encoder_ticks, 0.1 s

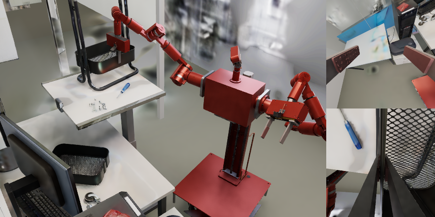R joints 61 56 -63 -16 117 128 -37, 323 -699 526, 0 -8 -100, -1 -100 8, 6. L joints -47 48 138 105 82 129 -35, 473 398 560, 78 0 -62, -31 -87 -39, 94. Torso joints 587. Base. Head -61 23. Camera 1534 677 1391, -64 -53 -56, -64 77 0
2745,2690,1329,1866,3380,3501,1631,6,1510,2598,3616,3244,2976,3510,1645,94,587,0,0,2048,1354,2309

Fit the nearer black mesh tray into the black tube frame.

2747,2676,1330,1824,3383,3490,1654,0,1510,2598,3616,3244,2976,3510,1645,94,587,0,0,2048,1354,2309
